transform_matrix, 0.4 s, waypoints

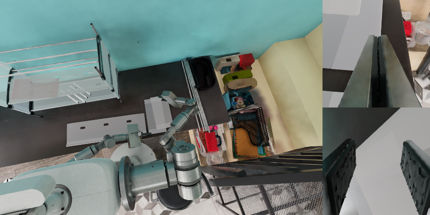R 493 -401 30, 45 56 -69, -44 -54 -72, 35. L 229 -254 18, 0 -87 -49, -100 -3 6, 0. Camera 70 -319 1260, 27 -5 -96, -20 -98 0
right matrix: 0.777 -0.437 0.454 0.493 -0.630 -0.540 0.558 -0.401 0.001 -0.719 -0.695 0.030; gripper: 0.035
left matrix: 0.061 -0.998 -0.005 0.229 -0.486 -0.025 -0.874 -0.254 0.872 0.056 -0.486 0.018; gripper: 0.000

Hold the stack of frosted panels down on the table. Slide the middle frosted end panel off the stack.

right matrix: 0.781 -0.434 0.449 0.471 -0.625 -0.551 0.553 -0.419 0.007 -0.713 -0.702 0.028; gripper: 0.036
